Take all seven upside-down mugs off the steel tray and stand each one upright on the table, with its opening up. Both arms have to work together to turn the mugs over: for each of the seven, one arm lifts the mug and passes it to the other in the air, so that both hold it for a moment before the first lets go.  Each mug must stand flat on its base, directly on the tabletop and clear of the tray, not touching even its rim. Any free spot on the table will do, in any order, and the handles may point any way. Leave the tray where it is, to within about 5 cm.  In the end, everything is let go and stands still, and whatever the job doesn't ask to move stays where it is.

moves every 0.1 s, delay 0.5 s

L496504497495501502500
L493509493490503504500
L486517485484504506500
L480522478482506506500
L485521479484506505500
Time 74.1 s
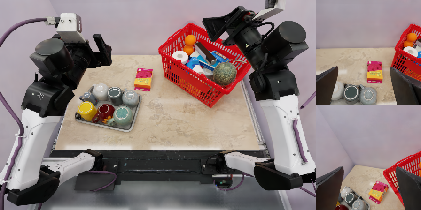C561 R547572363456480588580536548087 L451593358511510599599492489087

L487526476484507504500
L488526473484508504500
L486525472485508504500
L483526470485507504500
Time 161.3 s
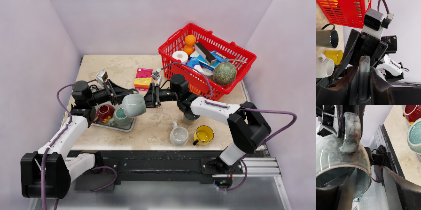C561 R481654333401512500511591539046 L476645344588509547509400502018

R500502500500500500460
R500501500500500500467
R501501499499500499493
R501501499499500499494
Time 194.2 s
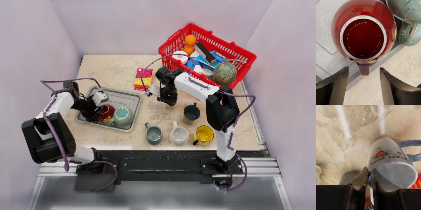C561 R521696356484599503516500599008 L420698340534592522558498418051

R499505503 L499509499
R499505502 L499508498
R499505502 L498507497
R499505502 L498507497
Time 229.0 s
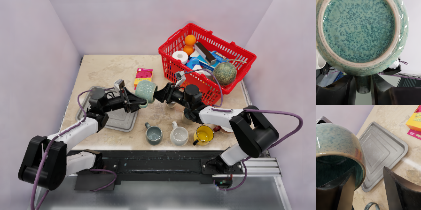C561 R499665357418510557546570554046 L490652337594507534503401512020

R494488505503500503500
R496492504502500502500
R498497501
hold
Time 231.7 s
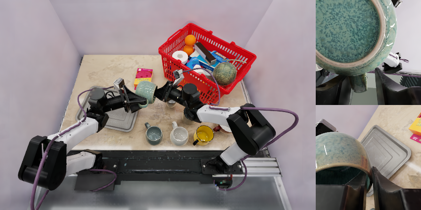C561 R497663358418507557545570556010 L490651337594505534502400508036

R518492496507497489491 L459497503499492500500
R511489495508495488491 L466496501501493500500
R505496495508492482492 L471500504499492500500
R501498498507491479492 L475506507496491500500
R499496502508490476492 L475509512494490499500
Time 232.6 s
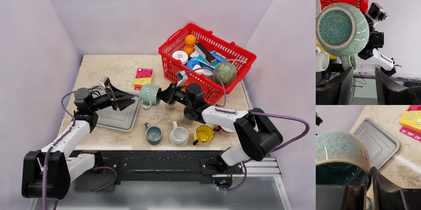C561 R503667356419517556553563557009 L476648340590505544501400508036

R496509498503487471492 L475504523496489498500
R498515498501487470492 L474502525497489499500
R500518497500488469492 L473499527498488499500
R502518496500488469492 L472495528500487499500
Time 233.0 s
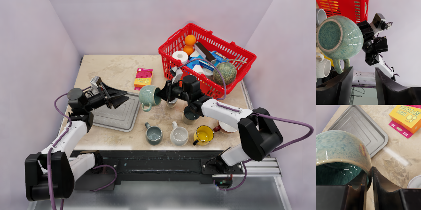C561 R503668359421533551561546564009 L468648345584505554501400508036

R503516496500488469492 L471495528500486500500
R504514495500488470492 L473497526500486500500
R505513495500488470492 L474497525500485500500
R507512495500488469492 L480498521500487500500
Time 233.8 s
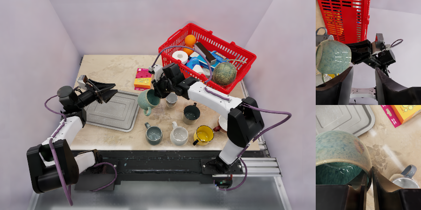C561 R499675362439569539562511578009 L453650356571507570498401512036

R515511491499486467492 L493497509500496499500
R517510489500485467492 L493497508500496499500
R518509489500484467492 L494497508500496499500
R520510488499487472492 L495497507500496499500
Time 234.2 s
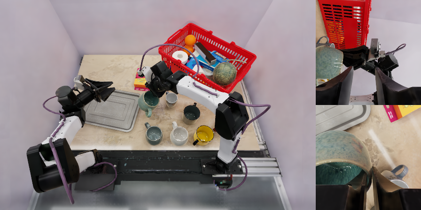C561 R497679363454581536555494583009 L450650358566508575498401512036

R521509488498490478492 L497497505
R522508489497493483492 L498498503
R521505491497494486492
R518506491497495487492
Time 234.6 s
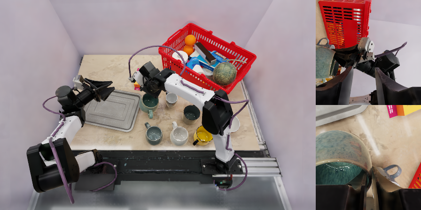C561 R495683364471590534543480588009 L449650359564508576497401512036

R517509490497495487492
R517511489496495487492
R516508489496495488492
R515505488496495489492
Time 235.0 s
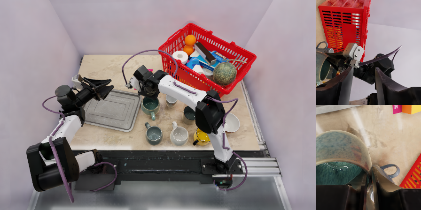C561 R496687364481592534534474590009 L448649361562507578496401512036

R515504489496495490492
R515503489496495490492
R515502489496496490492
R515502488496496490492
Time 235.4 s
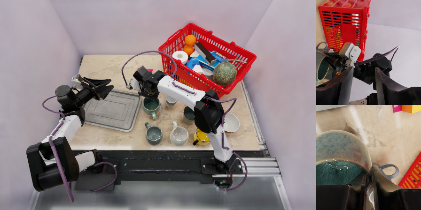C561 R497688364483593534533472590009 L448649361562507578496401512036

R515502488496496491492
R514502489496497492492
R512501491497499493492
R510501493497500495492
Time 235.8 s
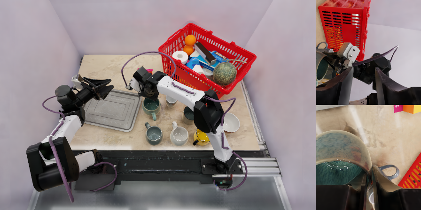C561 R497689364484593534532472591009 L448649361562507578496401512036

R507500495498500497492
R504500497
hold
hold
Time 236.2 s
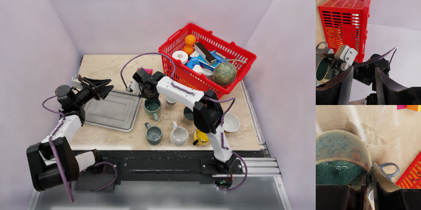C561 R498689363487594533527472592009 L448649361562507578496401512036

hold
R500505499498500502492
R501511499496500504492
R501512499496500504492
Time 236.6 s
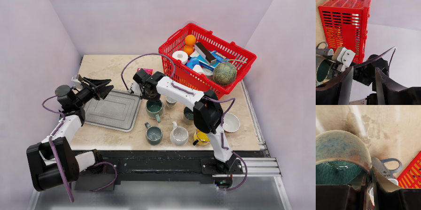C561 R500690361491595530526473593009 L448649361562507578496401512036

R499514498496500505492
R498511501497500505492
R498510503498500506492
R498510503498500505492
R498511502498500505492
R498510502498500505492
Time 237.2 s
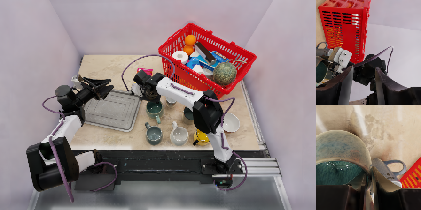C561 R501692360491596528525475594009 L448649361562507578496401512036

R498510501498500505492
R498509501498500504492
R498509500498500504492
R498508500498500503492
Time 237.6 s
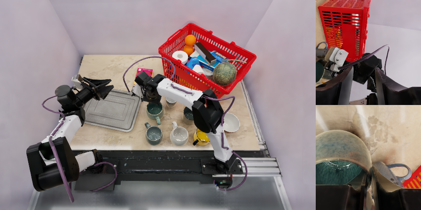C561 R501695360489596526525477594009 L448649361562507578496401512036

R498508500498501503492
R499508500499501503492
R499507500
R498507499
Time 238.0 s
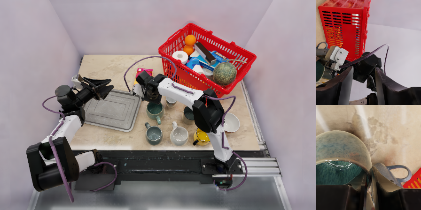C561 R501696360487596526526478594009 L448649361562507578496401512036

R498506498
R498506498
R498505498498500500522
R498505498498500500522
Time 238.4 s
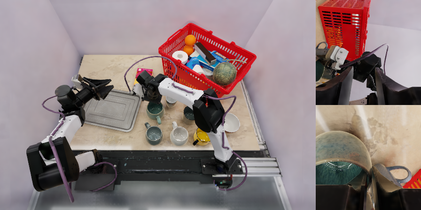C561 R501696361486596526526479594009 L448649361562507578496401512036

R498505498498500500520
R501505498
R503505497
R503505498
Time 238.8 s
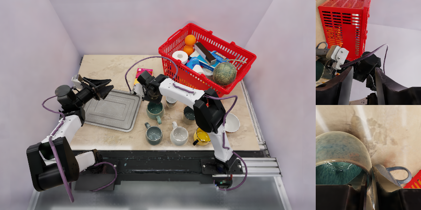C561 R501696361485595526526479594010 L448649361562507578496401512036

R503504498
R504496497
R504487495
R505474493
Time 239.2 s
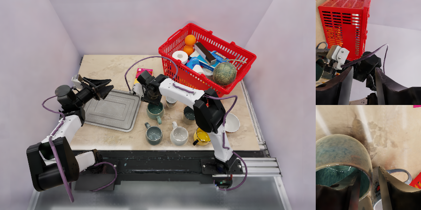C561 R500696361483595526526479594030 L448649361562507578496401512036

R506461492
R504444495
R502430497503501502500
R501422498504500503500
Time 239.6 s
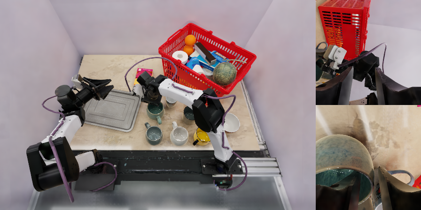C561 R500698360484596524526480594030 L448649361562507578496401512036

R503422496503500503500
R507444492
R509464490
R509483490
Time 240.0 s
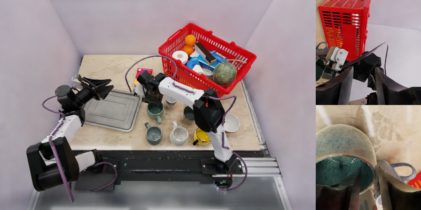C561 R502694359487597521526483595030 L448649361562507578496401512036

R507486492
R504485495
R501485497
R499485499503500502500
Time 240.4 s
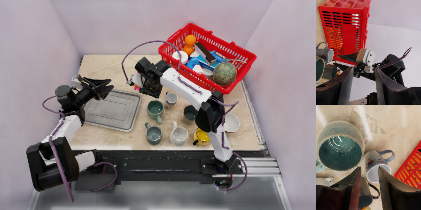C561 R500676361484595525527480594030 L448649361562507578496401512036

R498487500503500502500
R498491501503500502500
R499496502
R500501502
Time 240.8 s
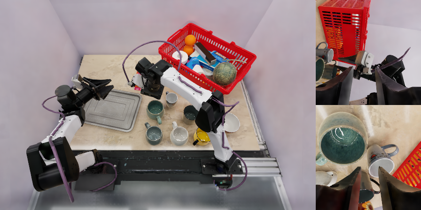C561 R503676358487597522527482595030 L448649361562507578496401512036

R500504502
R500504503
R500504502
R500504502
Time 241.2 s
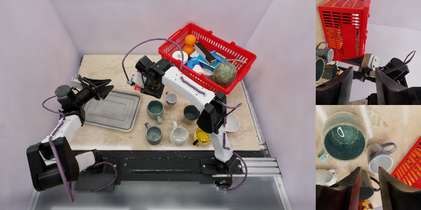C561 R502672358484596524527481594030 L448649361562507578496401512036

R500504502
R500504501
R500505500
R501505500
R501504499
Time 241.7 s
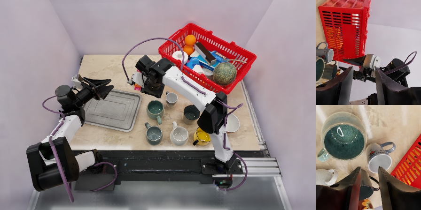C561 R502671358484596525527480594030 L448649361562507578496401512036

R501503500
R500502500
R500502500
R500502500
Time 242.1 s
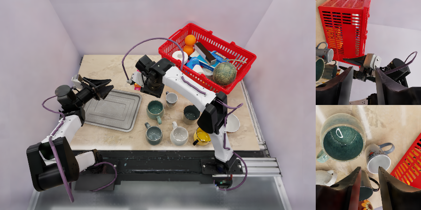C561 R502671358484595525527480594030 L448649361562507578496401512036

R500502500
R500502500
R500502500
R500502500
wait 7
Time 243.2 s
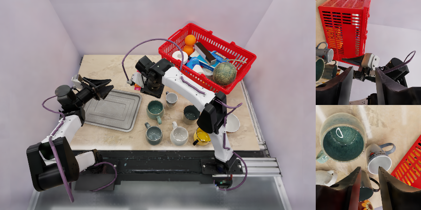C561 R502672358485596525527480594030 L448649361562507578496401512036

done
